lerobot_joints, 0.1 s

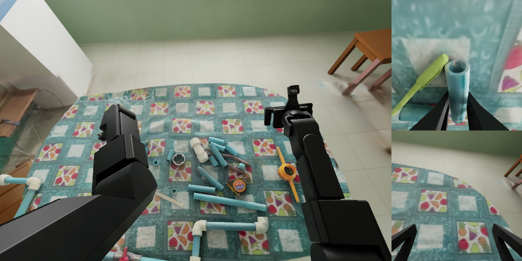R joints -6 9 -1 -85 0 0 34, 607 -280 137, 83 -11 -54, -2 -99 16, 99. L joints 30 4 29 51 13 67 -68, 532 280 14, 0 -18 -98, 100 1 0, 21. Torso joints 0. Base. Camera 219 21 654, 50 2 -86, 0 -100 -3
{"right_j1.pos": -5.7, "right_j2.pos": 8.8, "right_j3.pos": -0.6, "right_j4.pos": -85.0, "right_j5.pos": 0.5, "right_j6.pos": 0.2, "right_j7.pos": 34.2, "right_grip.pos": 99, "left_j1.pos": 30.2, "left_j2.pos": 3.8, "left_j3.pos": 29.1, "left_j4.pos": 51.4, "left_j5.pos": 12.9, "left_j6.pos": 66.7, "left_j7.pos": -67.8, "left_grip.pos": 21, "t1.pos": 0.0, "forward.pos": 0.0, "left.pos": 0.0, "turn_left.pos": 0.0}

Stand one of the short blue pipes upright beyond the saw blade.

{"right_j1.pos": -5.7, "right_j2.pos": 8.8, "right_j3.pos": -0.6, "right_j4.pos": -85.0, "right_j5.pos": 0.5, "right_j6.pos": 0.2, "right_j7.pos": 34.2, "right_grip.pos": 99, "left_j1.pos": 30.2, "left_j2.pos": 3.8, "left_j3.pos": 29.1, "left_j4.pos": 51.4, "left_j5.pos": 12.9, "left_j6.pos": 66.7, "left_j7.pos": -67.8, "left_grip.pos": 0, "t1.pos": 0.0, "forward.pos": -0.1, "left.pos": 0.2, "turn_left.pos": 0.0}
